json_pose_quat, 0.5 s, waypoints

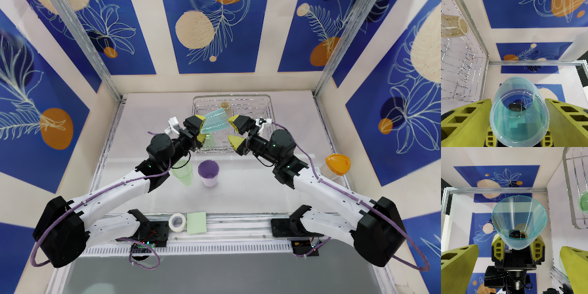R 284 -46 297, 62 79 -1, -1 0 -100, 92. L 307 48 295, 76 -65 -1, 1 0 100, 63. Camera -118 -7 854, 51 0 -86, -2 -100 -1
{"right": {"position": [0.284, -0.046, 0.297], "rotation": [0.665, -0.672, 0.235, -0.226], "gripper": 0.092}, "left": {"position": [0.307, 0.048, 0.295], "rotation": [0.640, 0.643, 0.300, 0.296], "gripper": 0.063}}

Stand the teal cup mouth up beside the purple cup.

{"right": {"position": [0.284, -0.045, 0.300], "rotation": [0.666, -0.670, 0.233, -0.229], "gripper": 0.093}, "left": {"position": [0.306, 0.045, 0.298], "rotation": [0.642, 0.641, 0.297, 0.297], "gripper": 0.021}}
